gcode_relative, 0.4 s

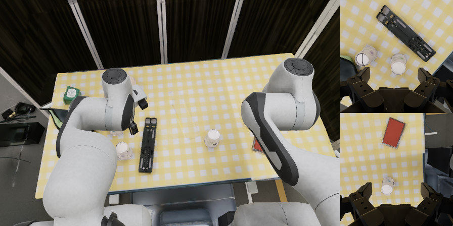R 336 -260 313, 2 1 -100, -100 3 -2, 85. L 383 235 238, 2 7 -100, -82 -57 -6, 85. Camera -45 49 1121, 47 1 -88, -2 -100 -2

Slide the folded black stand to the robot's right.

T2 G91 G1 X12.0 Y-20.7 Z-53.1 A-0.7 B-1.4 C18.0 S84.9
